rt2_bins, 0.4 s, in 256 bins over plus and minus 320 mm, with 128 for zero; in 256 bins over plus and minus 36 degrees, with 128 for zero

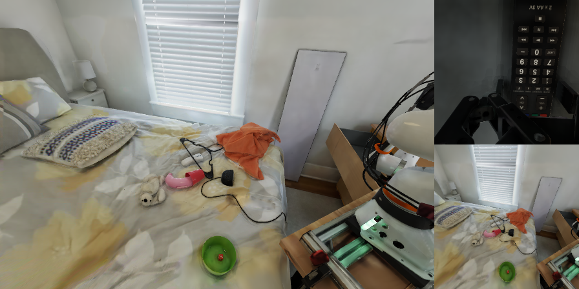R 161 -523 -144, 1 0 -100, 63 78 0, 69. Camera -63 657 667, 75 -36 -56, -42 -91 3

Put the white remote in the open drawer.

0 128 128 143 128 128 128 59
